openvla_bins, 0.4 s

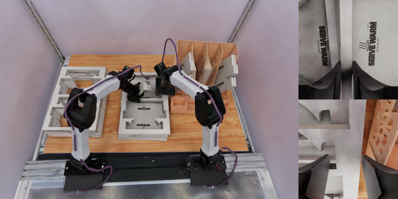R 86 -22 1003, -3 22 97, 100 1 3, 51. L -57 1 995, 63 40 66, 0 86 -52, 13. Camera 936, 2 -49 -87

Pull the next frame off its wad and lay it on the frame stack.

133 98 70 137 122 131 157 129 105 87 126 126 124 0
